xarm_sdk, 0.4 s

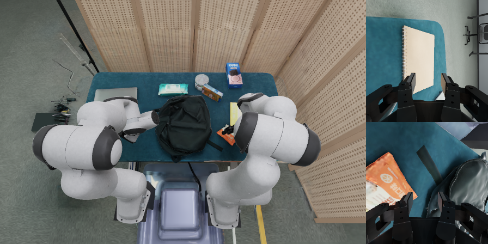R 358 -273 93, -4 58 -81, -34 76 56, 42. L 306 382 131, -1 80 -60, 13 60 79, 42. Camera -128 -40 1134, 46 3 -89, 5 -100 -1
right.set_servo_cartesian([358.2, -273.3, 92.6, 145.4, 9.6, -162.2])
right.set_gripper_position(417)
left.set_servo_cartesian([306.1, 382.1, 131.5, 127.5, -6.5, 175.8])
left.set_gripper_position(417)

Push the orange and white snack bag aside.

right.set_servo_cartesian([403.0, -321.5, 96.7, 162.8, 7.0, -147.3])
left.set_servo_cartesian([306.0, 382.3, 131.5, 127.5, -6.4, 175.8])
left.set_gripper_position(416)
